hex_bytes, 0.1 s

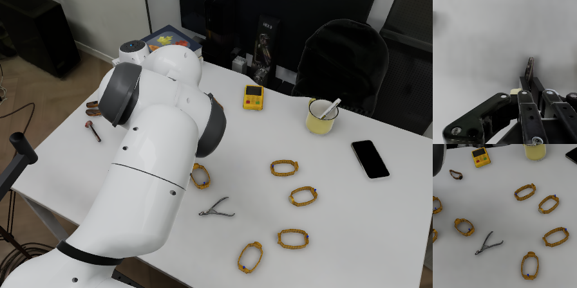R -223 949 808, 0 100 1, 92 0 -40, 10. Camera 962, 0 79 62, 100 0 0

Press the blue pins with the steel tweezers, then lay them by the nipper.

7FF7FC794800800800FEF
